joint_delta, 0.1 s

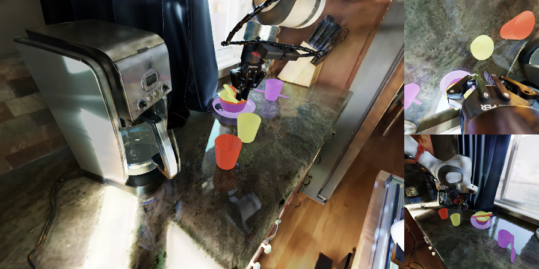R joints -12 4 7 -125 11 133 6, 560 -18 133, 7 15 -99, 31 94 16, 22. Camera 242 518 426, 55 -58 -60, -73 -68 0

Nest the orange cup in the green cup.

R521471518476463489501501
